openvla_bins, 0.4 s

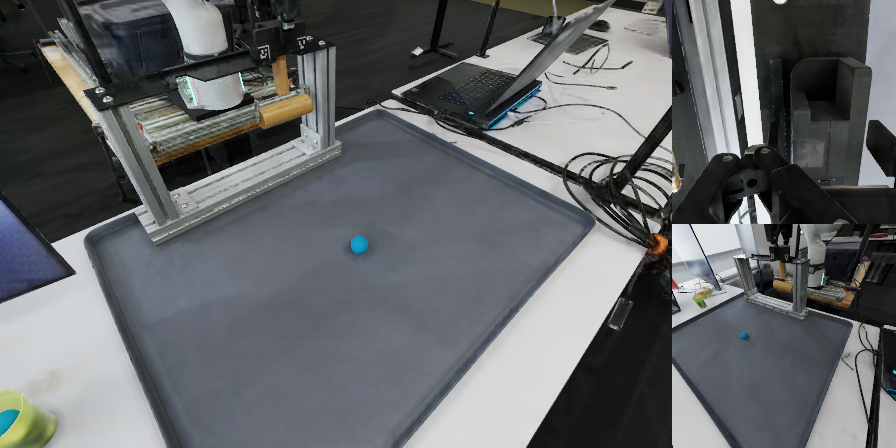R -106 -336 583, -1 69 72, 62 57 -54, 66. Camera 487, 1 -69 -72

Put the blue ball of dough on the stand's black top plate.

143 112 87 128 118 118 191
